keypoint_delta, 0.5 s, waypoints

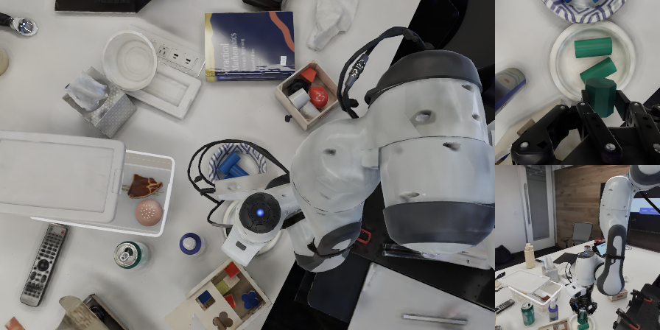R 23 1158 79, 0 100 -1, 99 0 15, 37. Camera 1264, 0 98 20, 100 0 0

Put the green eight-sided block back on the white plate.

R482503495539500518466499487
